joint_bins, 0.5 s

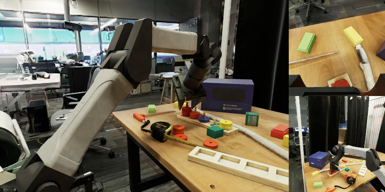R joints 8 135 132 -60 -38 -52, 518 156 48, 26 66 -70, 93 -35 2, 48. Camera 14 -326 234, 54 82 -20, 83 -55 -2

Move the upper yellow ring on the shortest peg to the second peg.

109 128 149 105 122 108 166
